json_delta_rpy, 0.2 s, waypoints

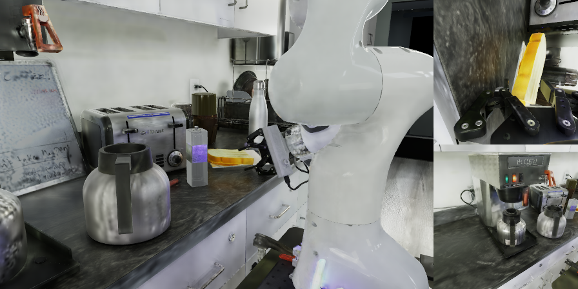R 358 -336 40, 90 -5 -42, 42 -10 90, 57. Camera -99 511 313, 54 -81 -23, -83 -55 0

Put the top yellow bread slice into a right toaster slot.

{"arm": {"position": {"x": 0.2, "y": 0.2, "z": 0.0}, "rotation": {"roll": 0.1, "pitch": 0.0, "yaw": 0.1}, "grip": 0.60}}
